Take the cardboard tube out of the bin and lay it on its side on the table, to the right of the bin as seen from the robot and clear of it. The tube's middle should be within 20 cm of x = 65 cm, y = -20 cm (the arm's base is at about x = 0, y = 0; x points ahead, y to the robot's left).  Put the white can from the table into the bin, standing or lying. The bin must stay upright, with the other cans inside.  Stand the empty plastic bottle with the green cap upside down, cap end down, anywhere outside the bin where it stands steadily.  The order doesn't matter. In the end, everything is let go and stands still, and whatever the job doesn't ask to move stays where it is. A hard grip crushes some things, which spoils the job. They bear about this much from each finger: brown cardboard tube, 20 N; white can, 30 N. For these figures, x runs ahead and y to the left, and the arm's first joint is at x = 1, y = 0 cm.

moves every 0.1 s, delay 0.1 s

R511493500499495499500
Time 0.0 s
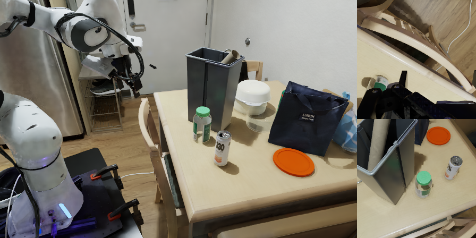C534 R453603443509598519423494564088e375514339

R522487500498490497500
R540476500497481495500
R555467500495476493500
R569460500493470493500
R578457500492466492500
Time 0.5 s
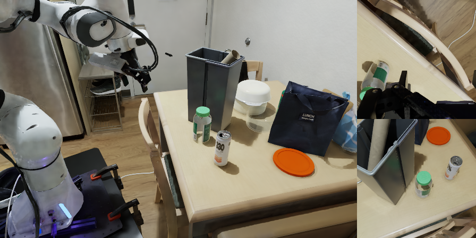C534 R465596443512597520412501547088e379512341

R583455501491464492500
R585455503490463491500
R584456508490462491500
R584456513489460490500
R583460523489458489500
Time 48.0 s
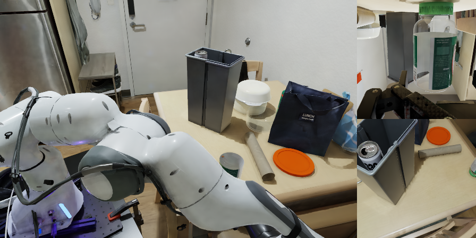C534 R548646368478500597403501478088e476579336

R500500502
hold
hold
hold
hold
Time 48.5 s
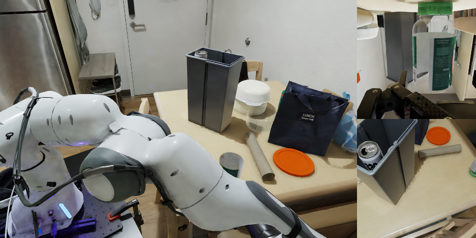C534 R548646369476500597403500476088e476580336

hold
hold
hold
hold
hold
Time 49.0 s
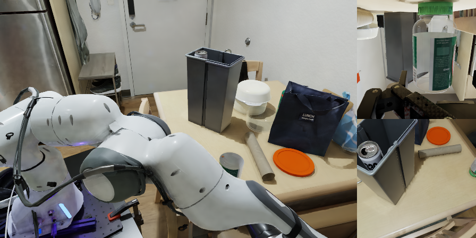C534 R548646369476500597403500476088e476580336

hold
hold
hold
hold
hold
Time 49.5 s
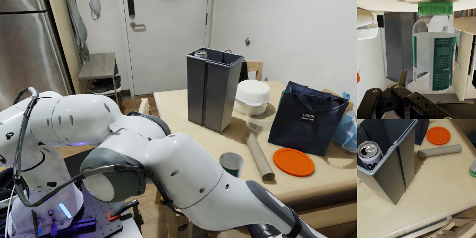C534 R548646369476500597403500476088e476580336

hold
hold
hold
hold
hold
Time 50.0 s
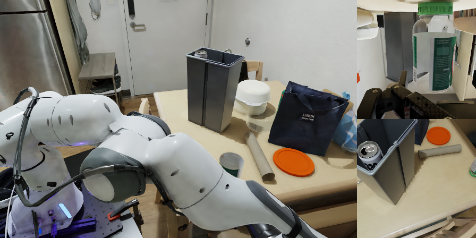C534 R548646369476500597403500476088e476580336

done
